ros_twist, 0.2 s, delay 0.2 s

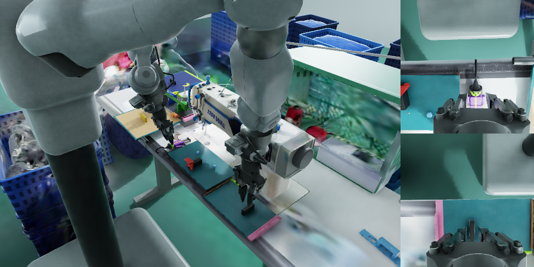R 336 -374 60, 0 -1 -100, -1 100 -1, 24. L 332 28 42, 24 1 -97, 1 100 1, 35. Camera -124 -763 711, 50 65 -58, 80 -61 0

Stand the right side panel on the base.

right_twist: {linear: {x: 0.000, y: 0.000, z: -0.046}, angular: {x: 0.00, y: 0.00, z: 0.00}}
right_gripper: {position: 0.022}
left_twist: {linear: {x: 0.005, y: 0.005, z: -0.017}, angular: {x: 0.01, y: 0.00, z: -0.01}}
left_gripper: {position: 0.036}
